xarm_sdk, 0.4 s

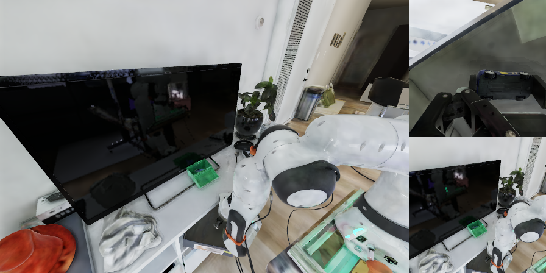R 385 273 -175, 30 -7 -95, -35 92 -18, 67. Camera 49 577 684, 74 -40 -54, -47 -88 2
arm.set_servo_cartesian([385.4, 272.9, -174.6, -169.3, 14.2, -156.4])
arm.set_gripper_position(652)

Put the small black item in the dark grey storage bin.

arm.set_servo_cartesian([385.0, 272.1, -173.6, -168.9, 14.5, -156.3])
arm.set_gripper_position(798)
